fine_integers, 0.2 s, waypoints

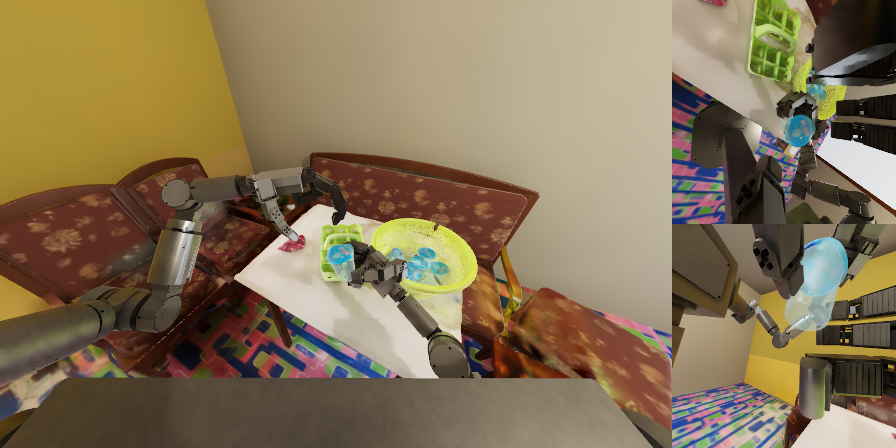R 359 -31 266, -44 83 34, -77 -54 33, 33, tips -59 -71 133, -72 -121 139, -40 -121 127, -6 -90 64. L 389 52 391, -43 -24 -87, 53 -85 -2, 84, tips -60 67 140, -75 158 130, -56 189 129, -11 105 32. Base. Camera 55 -2 664, 78 0 -63, 0 -100 1
35877,-3124,26561,-11459,10137,20468,3277,-5915,-7124,13255,-7238,-12137,13917,-3984,-12119,12717,-556,-9002,6375,38915,5192,39125,28125,8226,-7457,8447,-5954,6650,13958,-7511,15783,12990,-5608,18928,12909,-1100,10481,3230,0,0,0

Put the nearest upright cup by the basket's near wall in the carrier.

35870,-3111,26542,-11471,10149,20461,2588,-5896,-7061,13307,-7258,-12174,13935,-3987,-12125,12721,-556,-9004,6379,38657,4257,38396,28122,8213,-7429,8700,-5947,6722,13922,-7492,15746,12986,-5588,18890,12914,-1104,10481,3217,-5,13,-6
